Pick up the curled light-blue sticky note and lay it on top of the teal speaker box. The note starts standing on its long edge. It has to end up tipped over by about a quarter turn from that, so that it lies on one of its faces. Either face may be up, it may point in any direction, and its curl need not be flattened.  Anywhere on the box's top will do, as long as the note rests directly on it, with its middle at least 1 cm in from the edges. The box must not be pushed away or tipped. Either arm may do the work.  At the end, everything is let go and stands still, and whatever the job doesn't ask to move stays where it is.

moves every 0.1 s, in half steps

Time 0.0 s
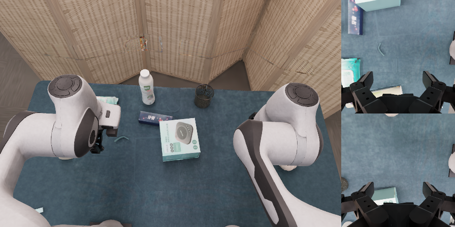C565 R569689310499600500495500400085e565604192 L443688315499600501496501400085e439605195

L505528510502506504460
L509556522505512510460
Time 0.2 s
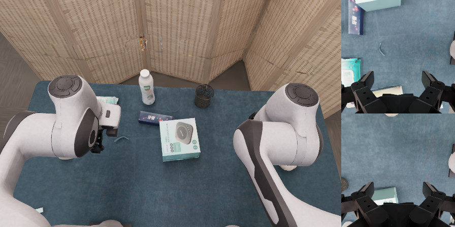C565 R569689310499600500495500400085e565604192 L443688315499600501496501400082e439605196

L509562522505514510460
L513580523503518514460
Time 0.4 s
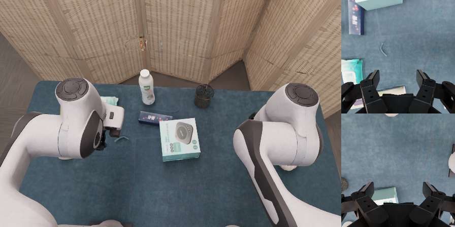C565 R569689310499600500495500400085e565604192 L444692317497600503493503400064e440604197

L513588527503520516468
L516594533503522518477
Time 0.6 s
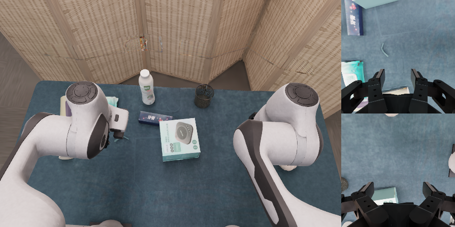C565 R569689310499600500495500400085e565604192 L444697319494600504490504401046e440602201

L513574523503518512486
L513576525503516512495
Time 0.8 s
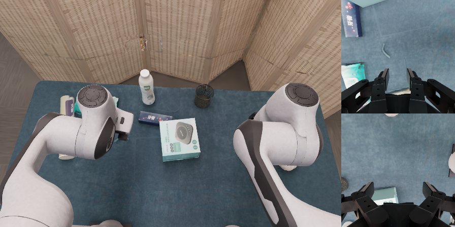C565 R569689310499600500495500400085e565604192 L446703321491599505485504401032e441600205

L514578529503518514500
L514590533505520518500
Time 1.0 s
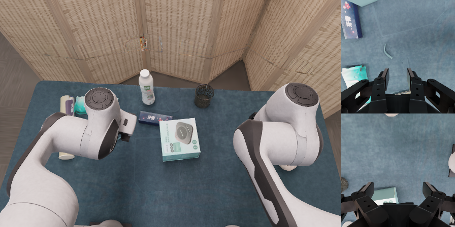C565 R569689310499600500495500400085e565604192 L447709323488599507479504402032e442599211

L513572523503514514500
L513578523501514514500
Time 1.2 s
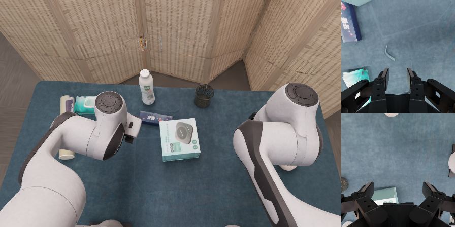C565 R569689310499600500495500400085e565604192 L448714325485599508475504403032e442598215

L509582528503514514500
L508592534503516516500
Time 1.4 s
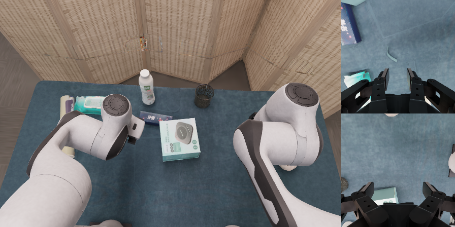C565 R569689310499600500495500400085e565604192 L449718327482598509471504404032e443597220

L505574524501512512500
L507578522501510512500
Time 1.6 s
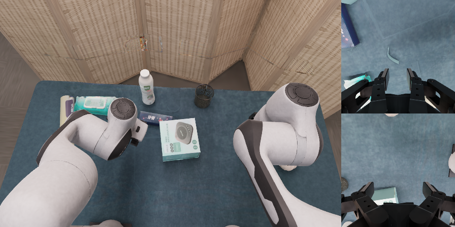C565 R569689310499600500495500400085e565604192 L449724328479597511467503406032e444596227

L507574526501510512500
L509570528503512512500
